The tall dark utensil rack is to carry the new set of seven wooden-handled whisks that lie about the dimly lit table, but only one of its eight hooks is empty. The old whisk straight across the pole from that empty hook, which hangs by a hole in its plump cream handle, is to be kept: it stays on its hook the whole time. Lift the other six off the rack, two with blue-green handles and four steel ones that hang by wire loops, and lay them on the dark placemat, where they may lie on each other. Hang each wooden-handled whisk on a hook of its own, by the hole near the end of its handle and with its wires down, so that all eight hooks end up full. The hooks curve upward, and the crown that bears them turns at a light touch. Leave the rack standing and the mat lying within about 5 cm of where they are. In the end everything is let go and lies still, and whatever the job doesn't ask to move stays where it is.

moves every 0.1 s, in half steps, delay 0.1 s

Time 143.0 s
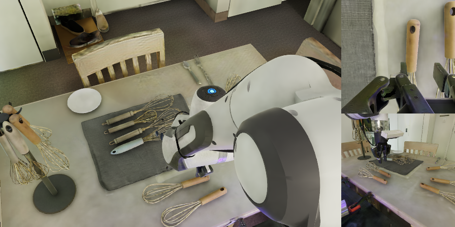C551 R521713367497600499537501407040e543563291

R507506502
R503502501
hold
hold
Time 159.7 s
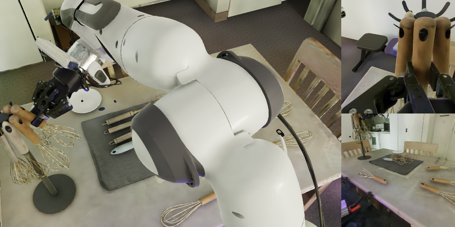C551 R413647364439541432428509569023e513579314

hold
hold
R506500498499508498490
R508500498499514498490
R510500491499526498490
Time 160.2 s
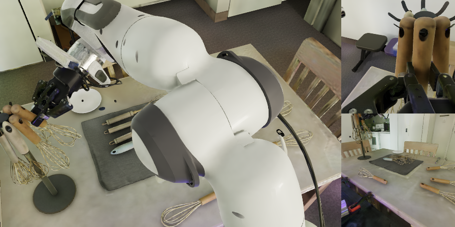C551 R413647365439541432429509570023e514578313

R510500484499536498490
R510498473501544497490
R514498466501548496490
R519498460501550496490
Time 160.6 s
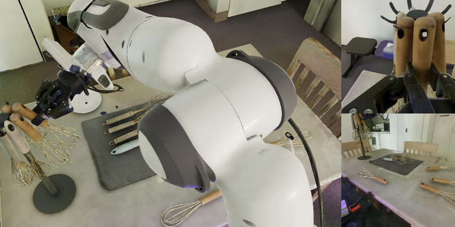C551 R413648366429540443441508580023e518574309

R521498455499550496490
R521498455499548496490
R521498453499548496490
R516498453499548496490
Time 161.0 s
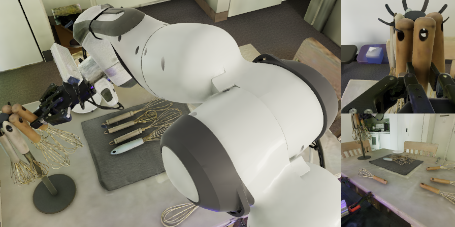C551 R413648364418540459459509591023e525568299

R516498453499548496490
R516498453499548496490
R516500453499546496490
R519500454501546496490
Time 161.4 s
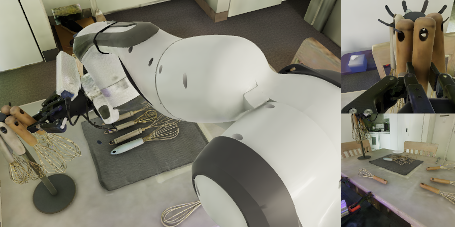C551 R413647361411540478480509598023e532564290

R519502454500546494490
R519504456500544494490
R520506458503544495490
R519508460503542495490
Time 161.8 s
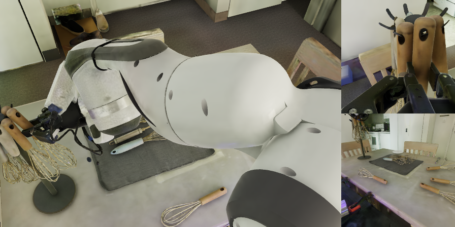C551 R412646357408539498503511599023e537562283

R519508462504542494490
R518508465504542492490
R518508465504542492490
R517508467504540492490
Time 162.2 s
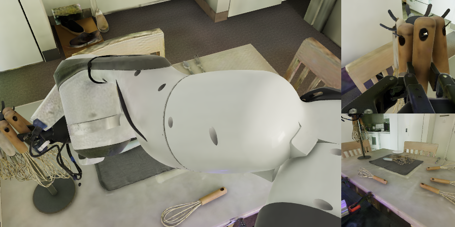C551 R411646354410539518524512596023e539562279

R513508470505540490490
R510506473505540490490
R508504479505538490490
R508504487504526488490
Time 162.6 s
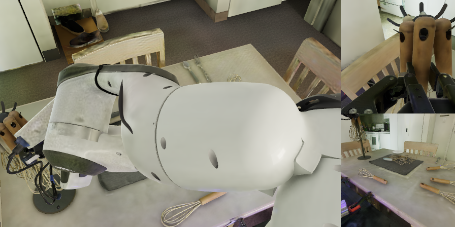C551 R411647350415538536544513589023e537562275

R507504489503528489490e434518383
R506504487503532489490e407538331
R510506486503530489490e414542333
R514508485503532489490e408554322
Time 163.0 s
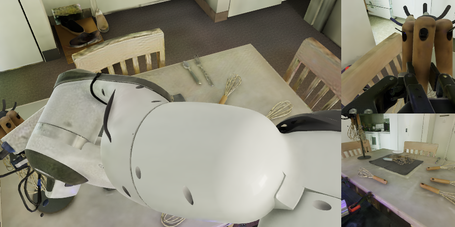C551 R408645350418538543551514585023e531563267

R517518488504534486490e404564323
R527532491503530484490e419558356
R534534500505522484490
R539528504505516484490
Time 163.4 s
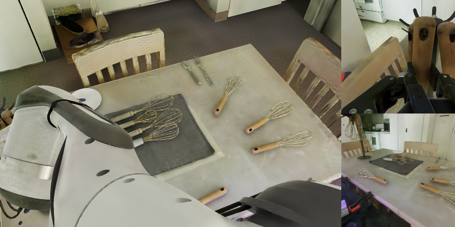C551 R405644347422538550558514580023e523567252

R539524510502512487490
R537524511500510487490
R535526510501510489490
R527522506501508489490e492510482
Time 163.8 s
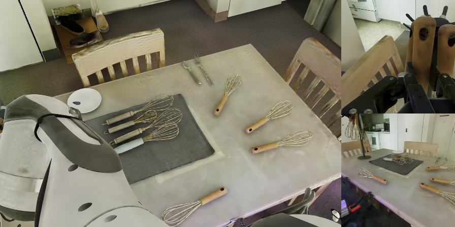C551 R407645348425540553561512578023e521570248

R520518502502506493490
R512510498
R505502496
R501500496
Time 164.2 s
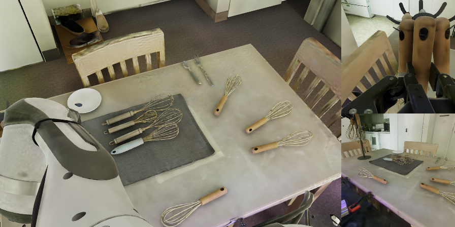C551 R410647349428541556564509576023e520571246

R499502496
R499504496
R499504498
R497502499
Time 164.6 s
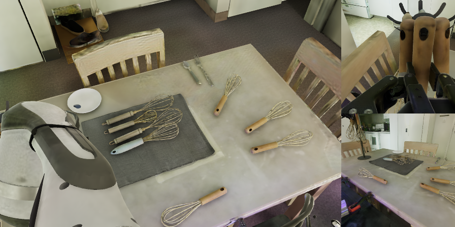C551 R410647348428541556564508576023e520571244

hold
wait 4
R497500499498498501514
R497500499498498501510
R497500499498498501510
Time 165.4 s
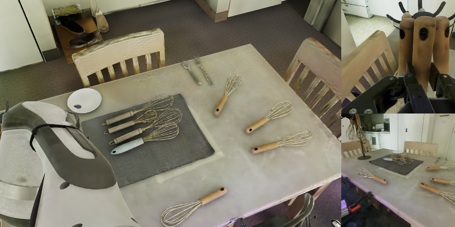C551 R410647348428541556564509576030e520571245

R497498499
R497498499
R497496499
R498496501
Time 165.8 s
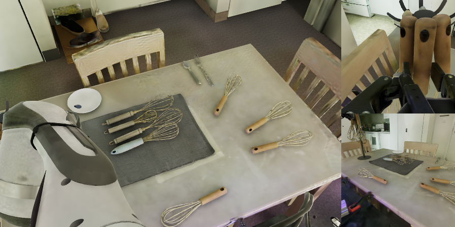C551 R410648348428542555564509577034e520571245

R498496501
R498496501
hold
hold
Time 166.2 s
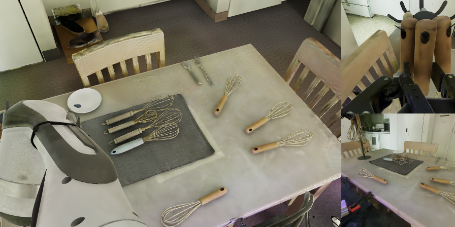C551 R410647348427542555563510577034e520571245

R510498492
R522496484
R537494473
R553496464e543516438
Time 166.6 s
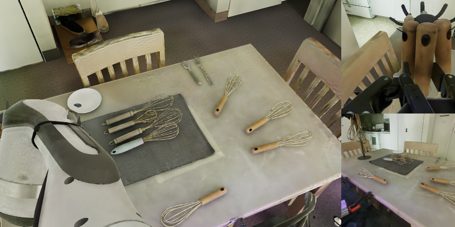C551 R411645347427541554563510577034e523570245

R567502453499490496507e570508443
R578502443500482494507
R577502445499468492505
R571506454497458490500
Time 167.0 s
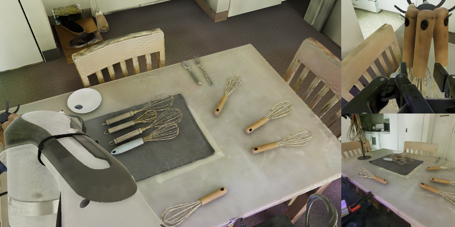C551 R419646340424545547556508583041e534569244

R567514466495452491500
R562524471491450490500
R559530474490450489500
R559528474492450488500
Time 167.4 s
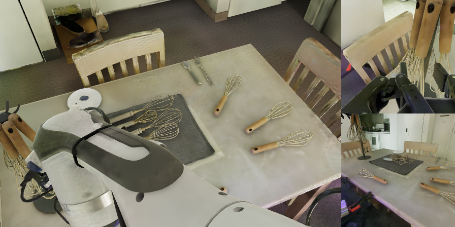C551 R427648336417551524532507594041e548566249

R558520479494450487500
R560512483496450489500
R561506486499450490500
R560504491501450491500
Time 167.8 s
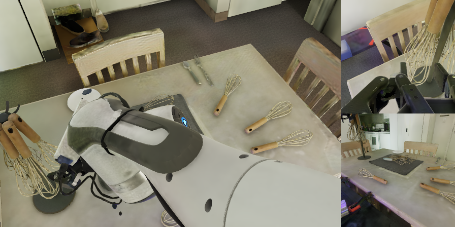C551 R435654334419558499504508600041e552564253

R559504500503450491500
R554506505506450492500
R549506514506448492500
R542506520506448494500
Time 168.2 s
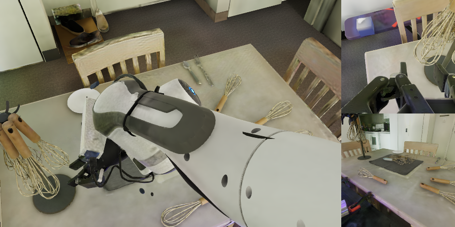C551 R444658332427564478479509597041e552563257

R540508525508446493500
R537508528508446493500
R536508526511444494500
R534508527511444494500
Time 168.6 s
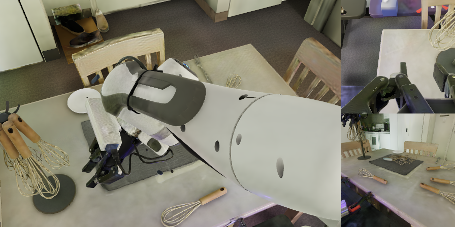C551 R452662333440570461454509588041e547562266

R534506527511444496500
R536506526510444497500
R536504526510444499500
R538504527512444498500
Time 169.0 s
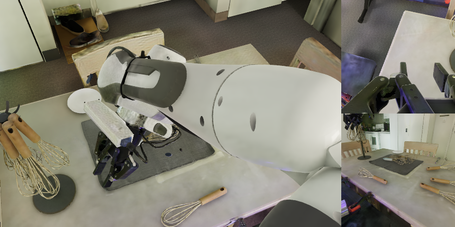C551 R460667334459575449429509570041e542561276

R538504526513444500500
R538502526513444500500
R537502524513444500500
R537500524513442502500
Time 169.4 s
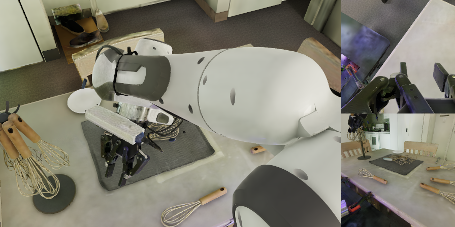C551 R467671336475579444414509551041e539562282

R535500522513442502500
R534502520514442504500
R532502519516442503500
R533502519516442505500
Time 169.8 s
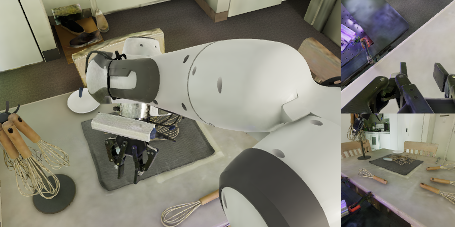C551 R475675338492583445404508525041e537562286

R533502517515442506500
R533502517515442508500
R533504517515442508500
R533506517516442510500
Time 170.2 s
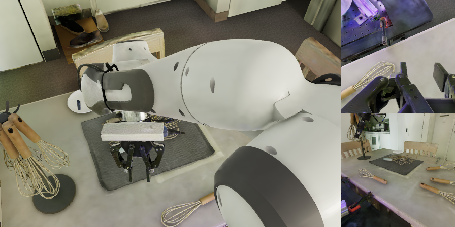C551 R482678340508586450400507497041e536563286

R533510517518442511500
R533514517519442513500
R534514514520442515500
R538512513520442515500
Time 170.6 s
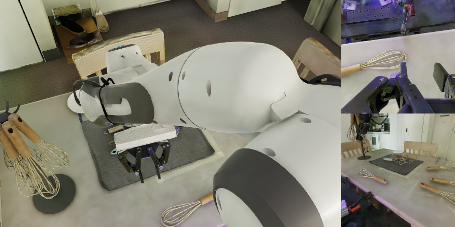C551 R489682343519588457405506469041e536562286

R537508511520444517500
R539506510521442518500
R539506510521442518500
R541506510521442518500e549494431
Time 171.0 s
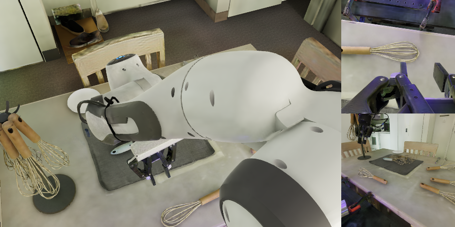C551 R496687345525591468417504444041e538562282

R541508510519442521500e551494431
R539508510518442522500
R539508510516442522500
R540506512516442522500
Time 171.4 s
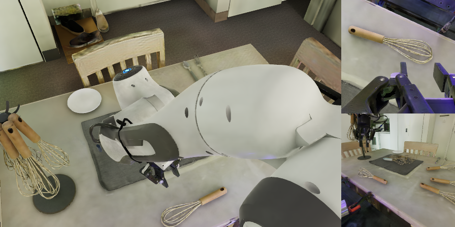C551 R503691346527594480436502423041e542561277

R540506512514442525500
R540506512514442525500
R540506512513442525500
R537508511513444525500
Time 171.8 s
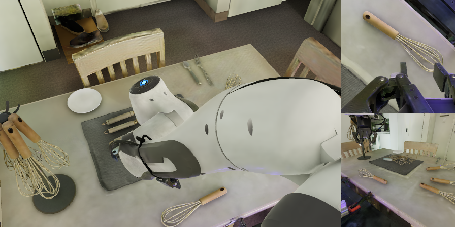C551 R510695348524597489460500409041e546561273

R535508512511444526500
R536508513511442526500
R536506513510442524500
R535506516510442524500
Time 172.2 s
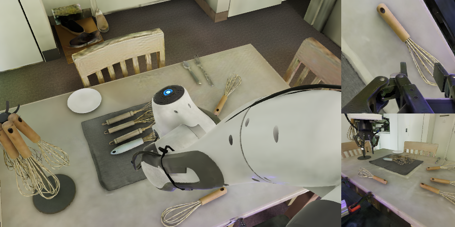C551 R517699349517598495487497401041e551562270

R533506517508444525500
R533506517506444525500
R533508519506444525500
R532508519506444525500
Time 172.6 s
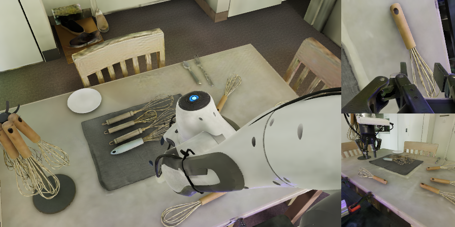C551 R524703350509599497515495401041e555562270

R530510520504442524500
R528510520504442524500
R524516522504458520500
R518522524507474515500
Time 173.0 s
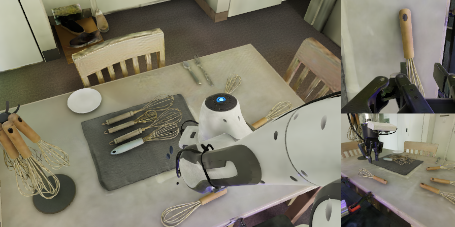C551 R531706351501600495541495409041e557562272

R514524523508486510500
R507522523509492508500
R505518522508494506500
R501512523508496506500
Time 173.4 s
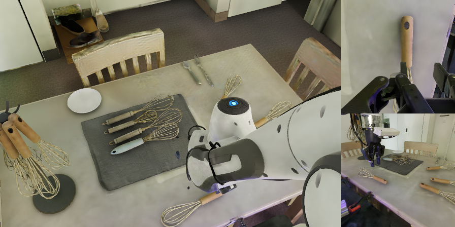C551 R535711351500600495546496411041e557562276

R501508521507498508500
R501506523507498508500
R499506523509498508500
R497502524509500508500
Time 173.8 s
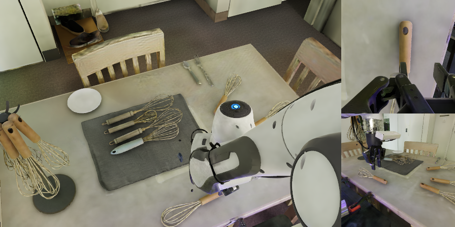C551 R537714351500600495548495412041e555562279

R493498523509500508500
R488494523507500508500
R487490523507500508500
R487490523509502508500
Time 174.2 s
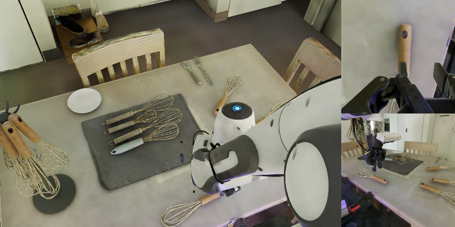C551 R538715351500600494548495413041e555562281

R487488523509502508500
R490490520506502506500
R492492513504500505500
R494494508
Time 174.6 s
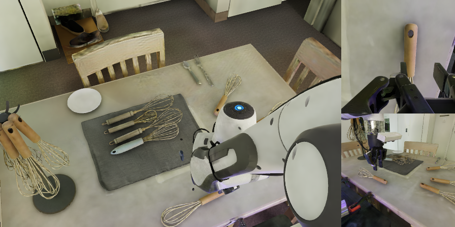C551 R536714354498600497548499412041e555562281

R497496503
hold
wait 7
R501500496
R501500496
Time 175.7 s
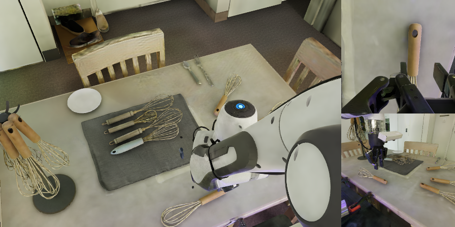C551 R536713355497600498548500412041e555562281

R492528490497500503500
R485558486496500508500
R486566488496500508500
R496578493
R508578499498498494500
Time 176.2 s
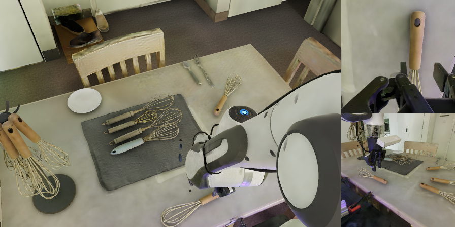C551 R531719352488599496547502412041e550563287

R511574503499496492500
R518566509499496490500
R518552515500496487500
R514544517500496487500
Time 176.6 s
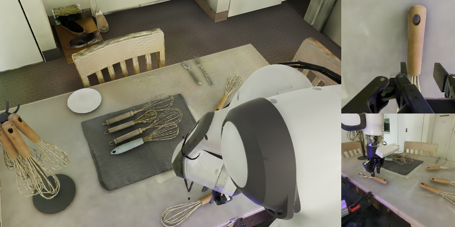C551 R531728350488599496547502412041e537565297

R509538516499496490500
R508536512499496492500
R510534511500498494500
R509534510500498494500
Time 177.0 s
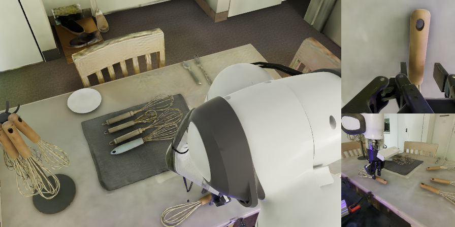C551 R531731351489599496548501412041e531567301

R509534510500498494500
R508530510
R507524508e485518532
R505518509e492514526
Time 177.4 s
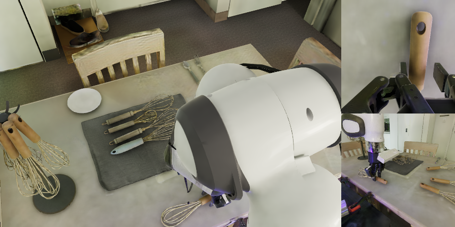C551 R532734351490599496548501412041e528569304

R505514509
R505512509
R504510507
R504510505
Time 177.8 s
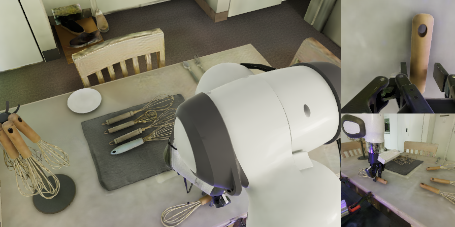C551 R532734351490599496548501412041e528569306

R503508503
R503506501
hold
hold
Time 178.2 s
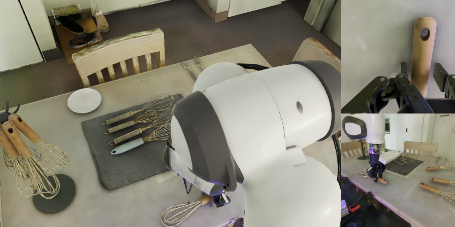C551 R532736352492600496549500413041e527570307

hold
hold
hold
hold
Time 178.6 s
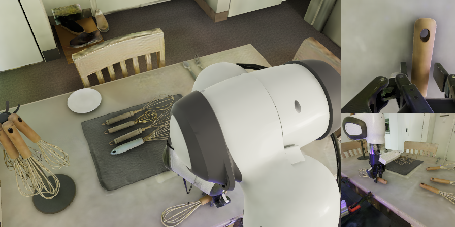C551 R532736352492600495549500413041e527570307

hold
hold
hold
hold
R497498499501500502460
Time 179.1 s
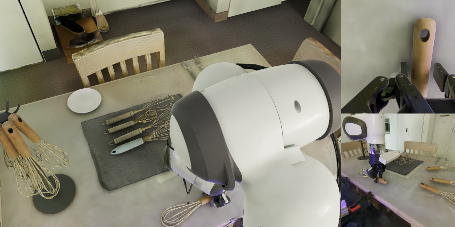C551 R532736352492600495548500412041e527570307

R497498499501500502460
R497498499501500502462
R500498500501500502472
R500498500500500500476
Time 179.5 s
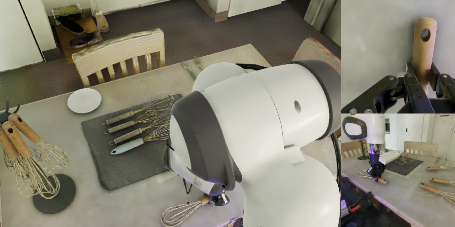C551 R532736352492600495549500413023e527570307

R500498500500500500476
R500498500500500500476
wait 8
R499456498500504500490
R496410499501508497490
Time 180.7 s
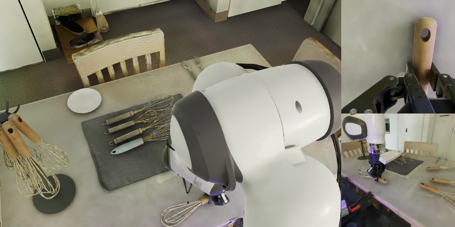C551 R533735352493600495549499413023e529569305

R481388500504524494490e663442362
R464376493506538494490e672446343
R448372490510552491490e657456337
R442370491510562486490e632468337
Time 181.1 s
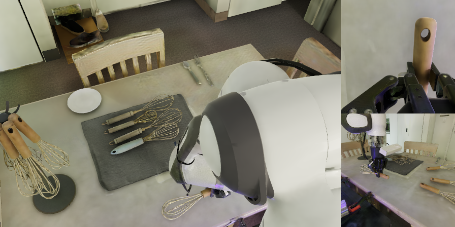C551 R531725354497600497543498410023e539565296

R444370502512570479490e598478350
R444372510512576473490e567486369
R443380519511578469490e533492396
R441390526508576466490e507494430
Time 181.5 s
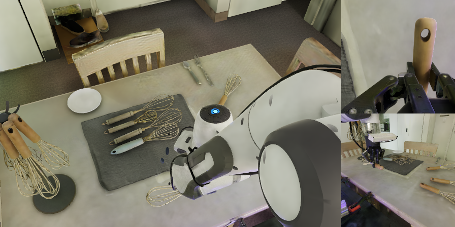C551 R522712354503600500518499402023e549562283

R439402533504572467490
R438420535500564468490
R437438533497558472490
R432450531491556473490
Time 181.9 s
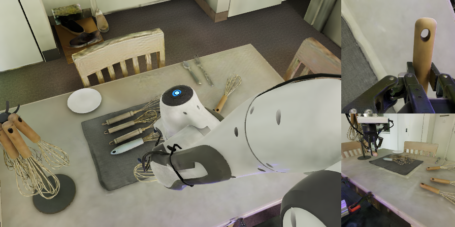C551 R514698357517599501484503401023e549561276

R423456529487554475490
R414462528484554476490
R410464527482554476490
R406466527480554477490
